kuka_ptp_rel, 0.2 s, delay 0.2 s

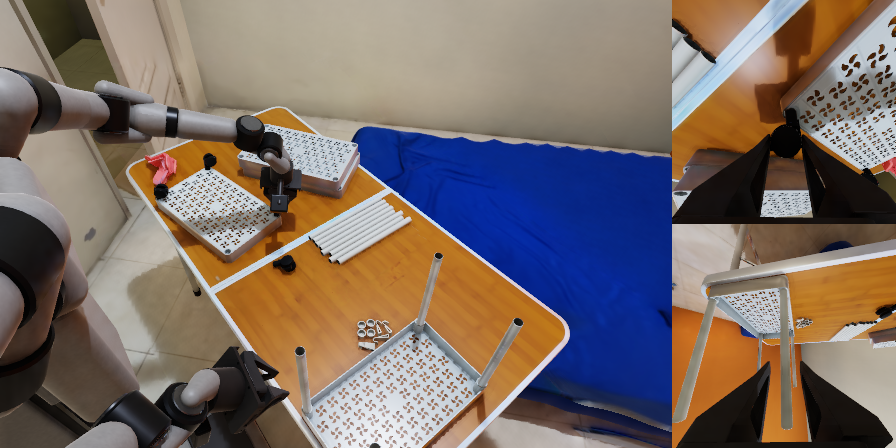R joints -60 110 -123 -145 -123 15 -36, 218 -228 198, 69 -5 -72, 8 100 1, 36. L joints -41 40 -49 -78 -41 -8 -78, 490 256 72, -5 16 -99, -83 54 13, 37. Camera 134 -507 860, 40 56 -73, 82 -58 0

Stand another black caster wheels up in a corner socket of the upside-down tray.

R: GRIP(36.3)
L: PTP_REL {A1 -0.54, A2 -0.20, A3 -5.01, A4 -3.90, A5 -6.25, A6 8.41, A7 -0.96}
L: GRIP(0.0)
